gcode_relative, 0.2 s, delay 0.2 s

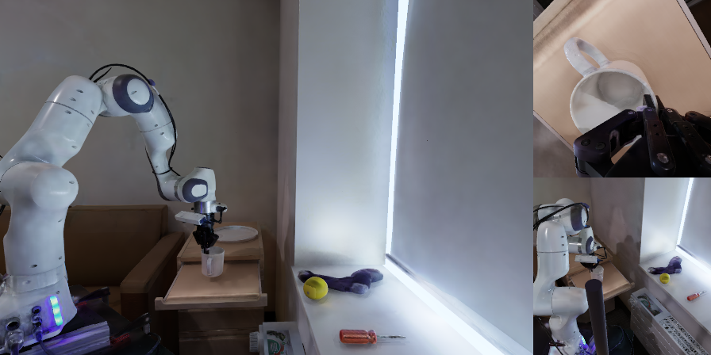R 555 49 85, -3 0 -100, -3 100 0, 6. Camera -197 -842 527, 79 61 -12, 61 -79 0

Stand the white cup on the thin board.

G91 G1 X-0.2 Y-0.4 Z-5.6 A0.0 B0.0 C0.0 S0.0
